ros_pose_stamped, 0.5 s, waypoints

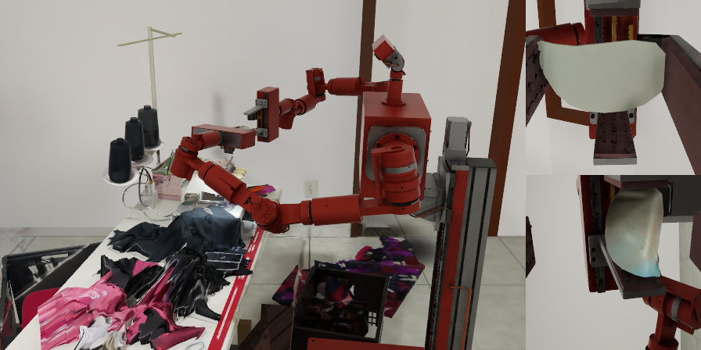R 418 -52 416, 32 95 0, 0 0 -100, 61. L 424 -20 405, -30 -94 -14, 95 -30 0, 42. Camera 124 1705 904, 13 -93 -34, -99 -14 0
right_pose: {position: {x: 0.4182, y: -0.0518, z: 0.4165}, orientation: {x: -0.697, y: 0.115, z: -0.112, w: 0.698}}
right_gripper: {position: 0.0610}
left_pose: {position: {x: 0.4244, y: -0.0197, z: 0.4046}, orientation: {x: 0.610, y: 0.445, z: -0.528, w: 0.388}}
left_gripper: {position: 0.0424}

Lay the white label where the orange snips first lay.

right_pose: {position: {x: 0.4148, y: -0.0599, z: 0.4226}, orientation: {x: -0.697, y: 0.114, z: -0.112, w: 0.699}}
right_gripper: {position: 0.0654}
left_pose: {position: {x: 0.4232, y: -0.0180, z: 0.3970}, orientation: {x: 0.620, y: 0.450, z: -0.516, w: 0.383}}
left_gripper: {position: 0.0365}
